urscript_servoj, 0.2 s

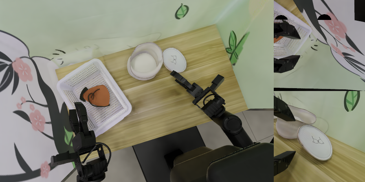R joints 37 -8 9 -138 -77 11 -31, 381 -115 70, 84 28 -47, -34 -39 -85, 90. L joints 44 19 41 -151 90 25 28, 387 374 230, 94 5 -32, 25 -74 62, 54. Camera 284 142 839, 12 -5 -99, -38 -93 0
servoj([0.6374, -0.1390, 0.1512, -2.4141, -1.3432, 0.1893, -0.5457]) # right
rq_move(42) # right
servoj([0.7696, 0.3251, 0.7185, -2.6341, 1.5730, 0.4344, 0.4859]) # left
rq_move(128) # left

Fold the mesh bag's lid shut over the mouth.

servoj([0.7778, 0.2929, 0.7568, -2.6261, 1.3705, 0.5427, 0.3609]) # left
rq_move(125) # left
